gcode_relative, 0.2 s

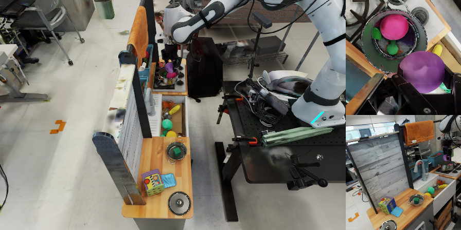R 648 -345 165, 1 4 -100, -73 68 2, 60. Camera 620 634 895, 1 -64 -77, -100 -3 1

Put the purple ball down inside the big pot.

G91 G1 X4.0 Y-7.7 Z0.3 A0.2 B-0.3 C0.8 S19.4
